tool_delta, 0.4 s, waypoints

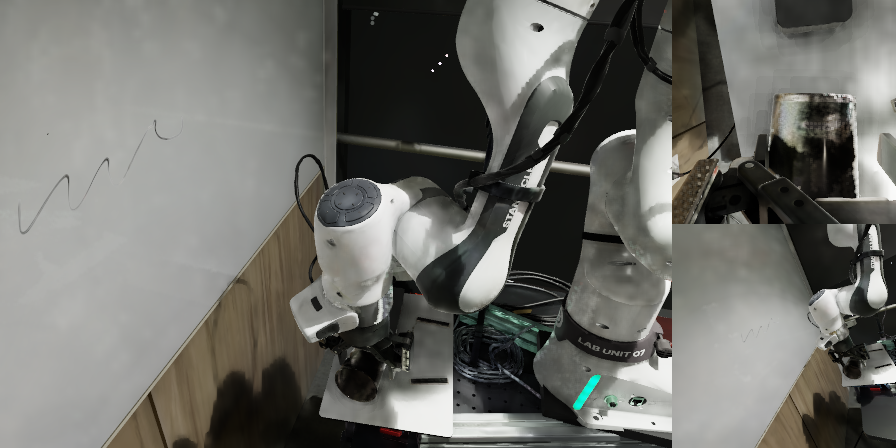R 50 587 495, 11 98 19, 93 -3 -36, 77. Camera 683, 0 55 84, 100 0 0

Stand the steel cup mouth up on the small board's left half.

R501492503497547501501
